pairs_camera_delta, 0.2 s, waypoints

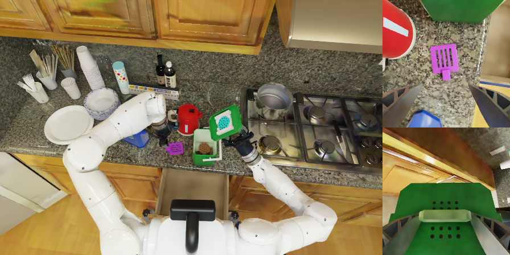R 158 -13 1028, -61 -75 -25, -70 36 62, 64. L -118 60 1156, 12 49 86, 2 87 -50, 68. Camera 1113, 1 -55 -83

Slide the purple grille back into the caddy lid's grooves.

R: rotation rx=+0.0 ry=+0.1 rz=+0.0 grip=-41 | L: position x=-10 y=+11 z=+20 rotation rx=-2.1 ry=-4.2 rz=-3.3 grip=+1
